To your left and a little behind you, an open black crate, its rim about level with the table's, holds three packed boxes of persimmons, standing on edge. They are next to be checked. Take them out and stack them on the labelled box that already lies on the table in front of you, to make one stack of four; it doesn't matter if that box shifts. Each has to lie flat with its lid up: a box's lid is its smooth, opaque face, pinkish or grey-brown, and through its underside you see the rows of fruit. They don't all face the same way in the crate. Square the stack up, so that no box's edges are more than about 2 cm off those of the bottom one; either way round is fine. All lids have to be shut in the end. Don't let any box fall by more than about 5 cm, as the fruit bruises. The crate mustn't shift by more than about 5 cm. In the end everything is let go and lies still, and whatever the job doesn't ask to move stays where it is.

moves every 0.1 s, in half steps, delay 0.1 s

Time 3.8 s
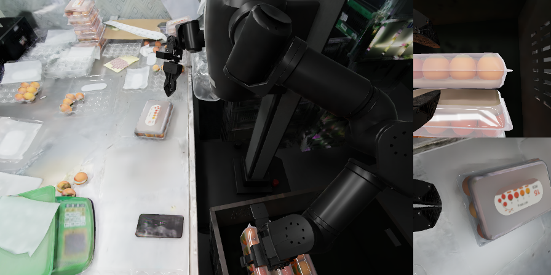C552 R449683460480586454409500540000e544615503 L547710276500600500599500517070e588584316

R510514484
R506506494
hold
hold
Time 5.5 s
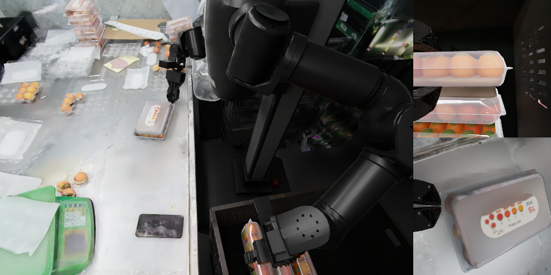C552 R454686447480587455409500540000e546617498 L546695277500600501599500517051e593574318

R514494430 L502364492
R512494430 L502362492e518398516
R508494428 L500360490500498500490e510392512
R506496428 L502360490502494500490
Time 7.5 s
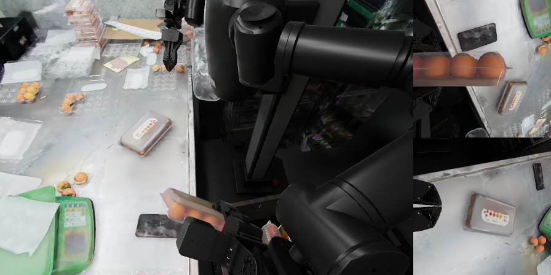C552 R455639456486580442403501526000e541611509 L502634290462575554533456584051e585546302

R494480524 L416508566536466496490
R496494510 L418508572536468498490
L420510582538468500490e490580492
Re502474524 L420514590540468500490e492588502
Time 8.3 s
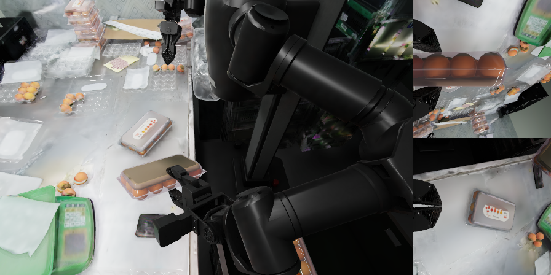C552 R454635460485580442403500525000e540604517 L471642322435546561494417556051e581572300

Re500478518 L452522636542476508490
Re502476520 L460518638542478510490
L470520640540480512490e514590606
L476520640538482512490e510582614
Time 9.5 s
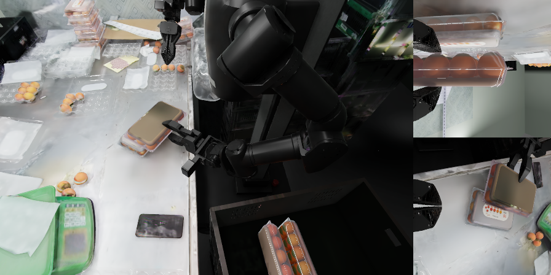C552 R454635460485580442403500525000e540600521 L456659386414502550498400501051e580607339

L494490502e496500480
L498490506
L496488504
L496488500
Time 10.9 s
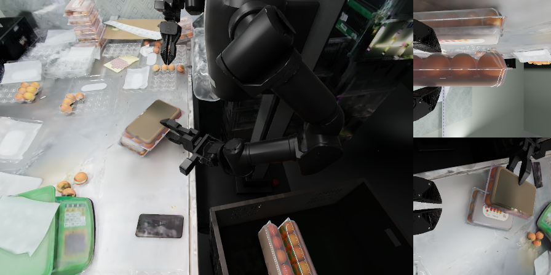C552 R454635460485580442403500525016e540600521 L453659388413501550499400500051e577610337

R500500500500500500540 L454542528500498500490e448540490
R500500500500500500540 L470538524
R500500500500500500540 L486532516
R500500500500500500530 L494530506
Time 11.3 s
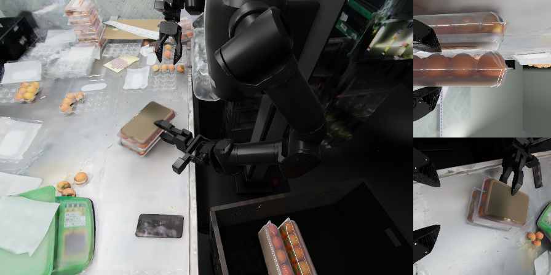C552 R454635460485580442403500525069e540600521 L446666392413500549500400500051e569616337

R500500500500500500517 L496528502e478510478
R500500500500500500508 L498516502e484504476
L502508506
L504504506
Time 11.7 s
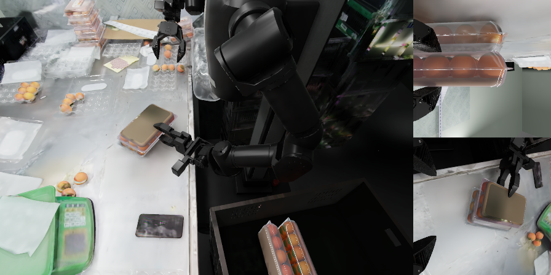C552 R454635460485580442403500525093e540600521 L445669392413500548500400500051e566618335

L502504500
L502504500
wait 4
L500502500500500500528
L500502500500500500528
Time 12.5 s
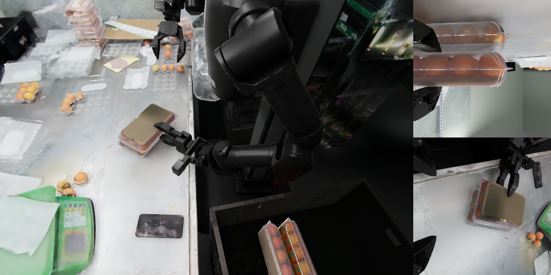C552 R454635460485580442403500525093e540600521 L445670392413500549500400500051e566618335

L500502500500500498524
L502512498498500496511
L504516498
L506518498
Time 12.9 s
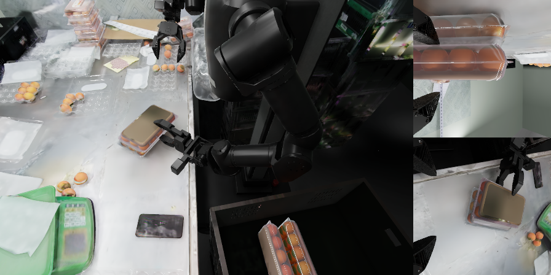C552 R454635460485580442403500525093e540600521 L444667393413498549502400498075e565618335

L506518498
L506518498
L524518488
L544518476
L558508468
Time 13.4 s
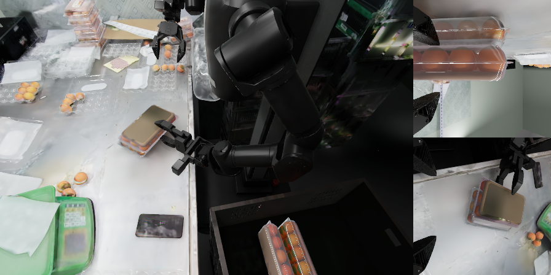C552 R454635460485580442403500525093e540600521 L446668392413499549501400499075e567617334

L556494468
L536470480
L516450492e528468472
L488456506e506488482
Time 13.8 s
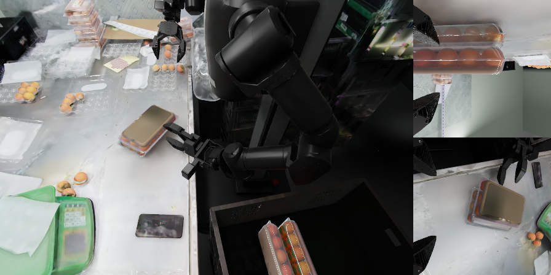C552 R454635460485580442403500525093e540600521 L455665387413500549500400500076e573611330

L474478518
L464492524
L458496524
L464500520
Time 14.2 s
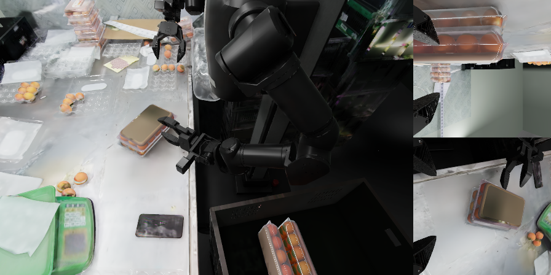C552 R454635460485580442403500525093e540600521 L449660390413500549500400500077e572612329

L472502516
L488504510
L498504506e492502492
L502504502e496500490
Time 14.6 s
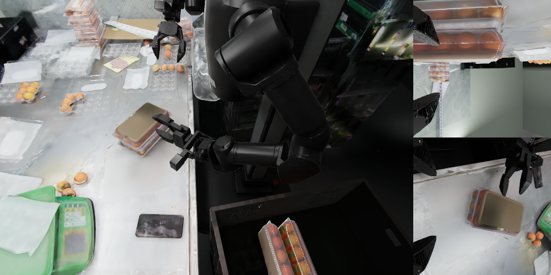C552 R454635460485580442403500525093e540600521 L444660392413500549500400500077e569615331

L502504502
L502504502
L502504502
L502504500
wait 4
L520502490500498500493
L540500480500498500493
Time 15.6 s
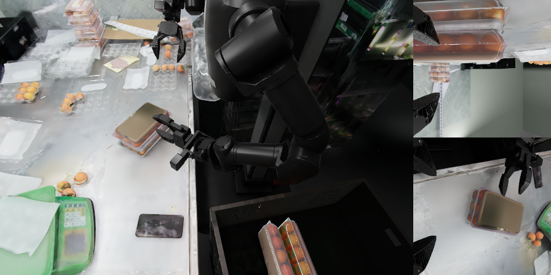C552 R454635460485580442403500525093e540600521 L445660392413500549500400500076e569614329

L560488452494500502494
L568474430486500504500
L556470396470500508500
L542470378458502510500
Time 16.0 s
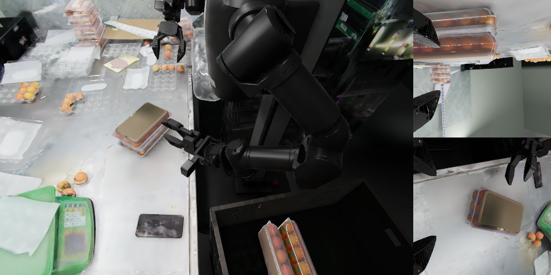C552 R454635460485580442403500525093e540600521 L456657382413502548502400507070e576604322

L522476366450504512500
L518482372448506512500
L516488376446506510500e516432460
L516494380446506510500e516438474
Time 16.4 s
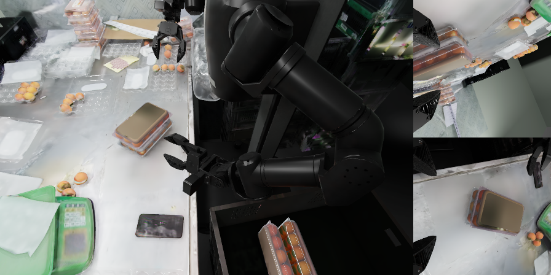C552 R454635460485580442403500525093e540600521 L462654353414514549511411545070e581587308

L520498380448506508500
L526502382448508506500
L536510390446510502500
L542512392446512500500
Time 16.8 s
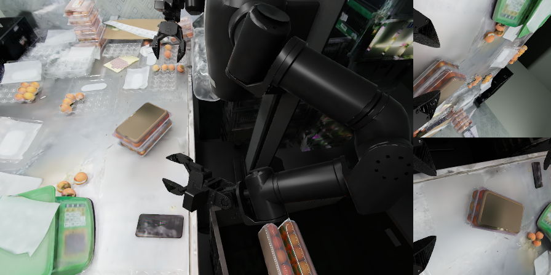C552 R454635460485580442403500525093e540600521 L466654333415525547518431570070e583577304

L550514398448514498500e516454502
L554516404448514498500e520460510
L564518408450514496500
L572520416450516494500
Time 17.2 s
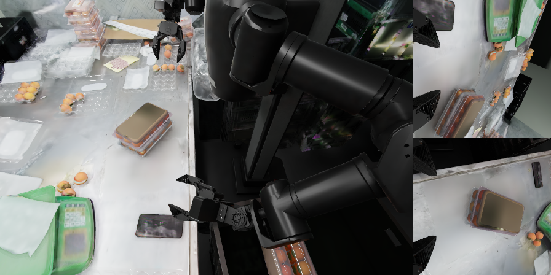C552 R454635460485580442403500525093e540600521 L476657314420543542526461588070e585568303

L580522422452518490500
L584522428454518488500
L588522436454522486500e520468524
L592524440454524484500e522472528
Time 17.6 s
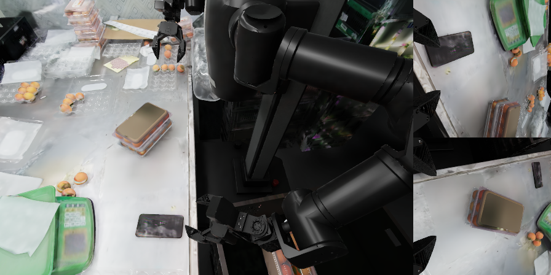C552 R454635460485580442403500525093e540600521 L492662299430562535538491592070e588559305

L594522446458524484500
L598522452460526484500
L602524458460528480500
L604524462462528478500
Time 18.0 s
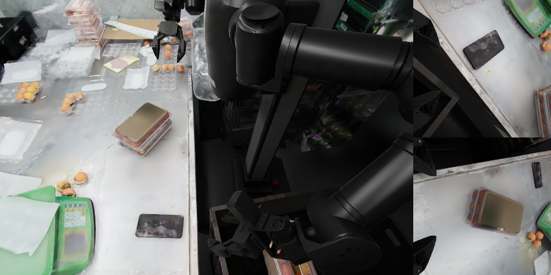C552 R454635460485580442403500525093e540600521 L511668289444579526556513582070e591553309

L604522468466530478500e512474522
L604522472468532478500e512480524
L602522476470534476500
L602524480472534474500
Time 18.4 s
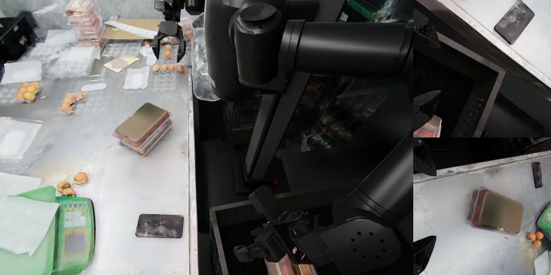C552 R454635460485580442403500525093e540600521 L532673283463592515576521562070e592548312

L602526484476536472500
L600528490478538472500
L596534492482538472500
L594538498486538470500e498504496
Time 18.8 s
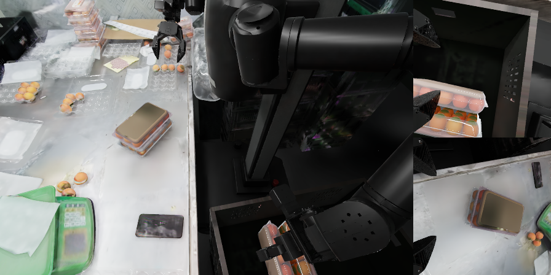C552 R454635460485580442403500525093e540600521 L553679279485599505593513535070e592544312

L568560498490528478500e498532490
L542578500494516486500
L516570504498508494500
L502554506
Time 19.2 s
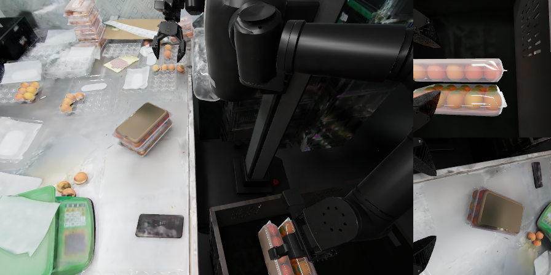C552 R454635460485580442403500525093e540600521 L565691279499600499599501517070e591550309

L498530500
L498510500
hold
hold
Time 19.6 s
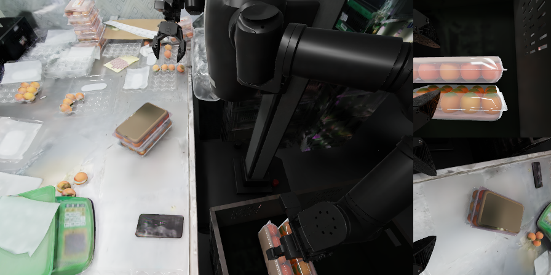C552 R454635460485580442403500525093e540600521 L565696279499600500599501517070e590555308

hold
L498520500
L496540500
L496550502
L498552500
L500548500
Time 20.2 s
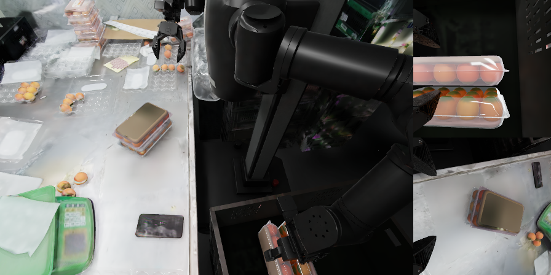C552 R454635460485580442403500525093e540600521 L565704279499600499599501517070e589561307

L498544500
L498526500
L498510500
hold
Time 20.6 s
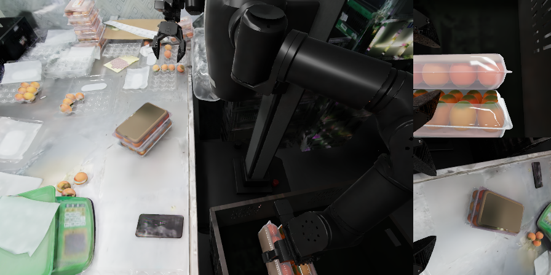C552 R454635460485580442403500525093e540600521 L565710279499600500599501517070e587567306

hold
hold
L500500500500502500460
L500500500500502500460
L500500500500500500460
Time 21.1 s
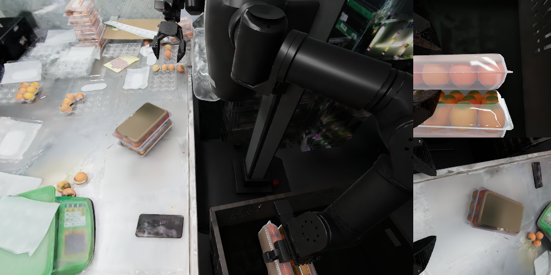C552 R454635460485580442403500525093e540600521 L565711279499600499599501516057e587567306

L498500500500500500460
L498500500500500500460
L500500500500500500460
L500478500
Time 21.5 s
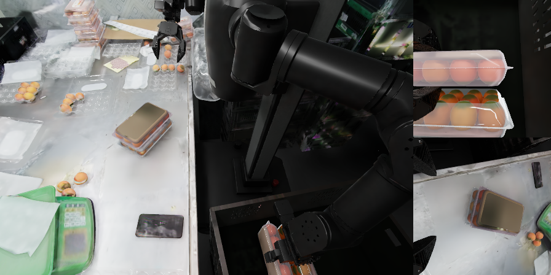C552 R454635460485580442403500525093e540600521 L565711279500600499599500516051e587566306

L500456500
L502426498
L506408500
L506386498
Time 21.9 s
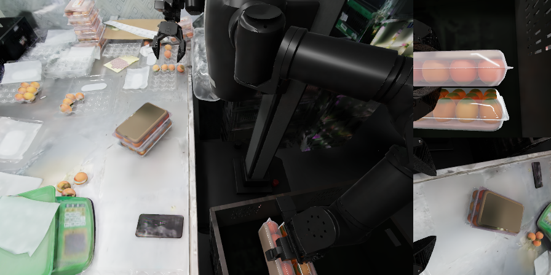C552 R454635460485580442403500525093e540600521 L564701279499600500599501516051e589558307

L506372496
L506362494
L504358494
L500358492498502500490
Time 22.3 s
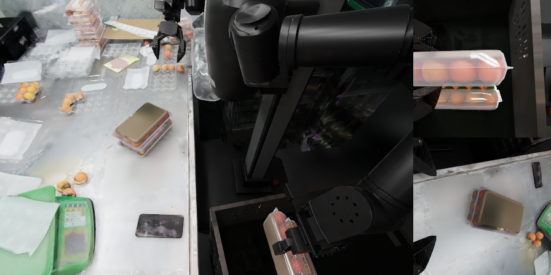C552 R454635460485580442403500525093e540600521 L564676280499600500599501517051e591538313

L494360492498502502490
L462372492500506512490
L434384494500508522490
L402414498500510532490
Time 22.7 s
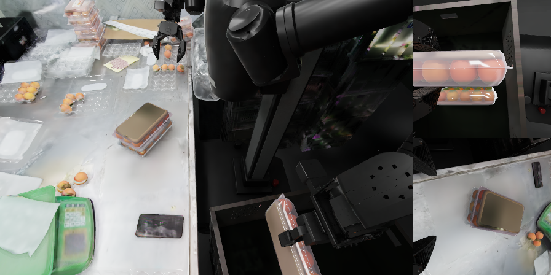C552 R454635460485580442403500525093e540600521 L558650280492600502599508515051e588520322

L386438504500512536490
L370462514502514538490e502508492
L364476520504514540490e506522482
L364488530506514540490
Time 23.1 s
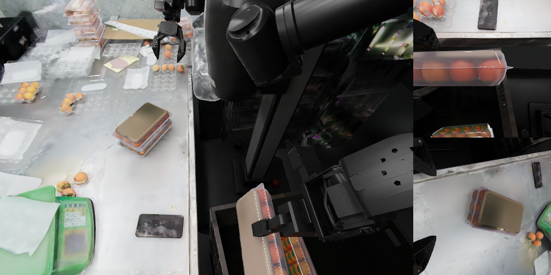C552 R454635460485580442403500525093e540600521 L535639282467594505594533507051e588518324

L364492538506514540490
L364496546506514540490
L366498552506514540490
L372500566506514540490
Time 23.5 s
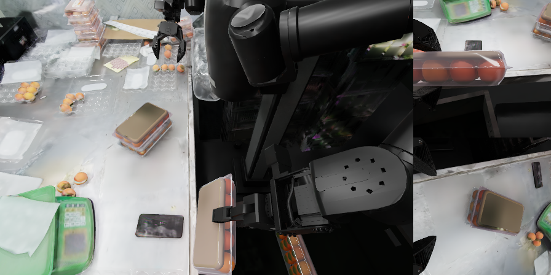C552 R454635460485580442403500525093e540600521 L508638289444582512582557500051e591529318

L374500574508516542490
L380502586508516542490
L386502592508514542490e508612488
L400500608510514540490e506614498
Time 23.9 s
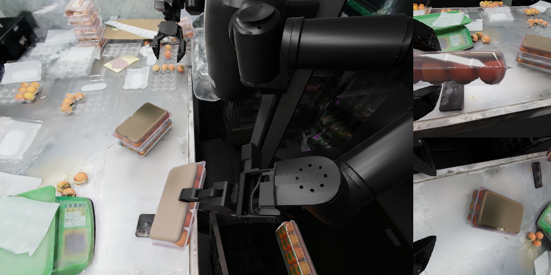C552 R454635460485580442403500525093e540600521 L485640303426563522564577494051e593546313

L406496616512514542490
L420496626512514540490
L434498632512514538490
L450498640512514536490
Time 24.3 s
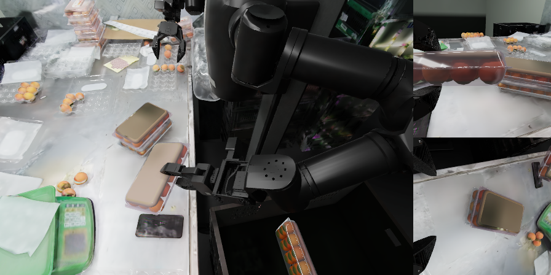C552 R454635460485580442403500525093e540600521 L469642326415541533541591493051e592567314

L460498640512512536490
L474500640512510532490
L482502640512508530490
L488504640512508528490
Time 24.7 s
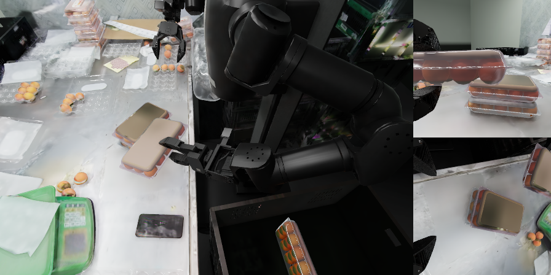C552 R454635460485580442403500525093e540600521 L463644353411519542519598494051e591584322

L490504640510508526490
L482506622510506520490e474558528
L474506606510504516490e466556512
L470502574506504510490
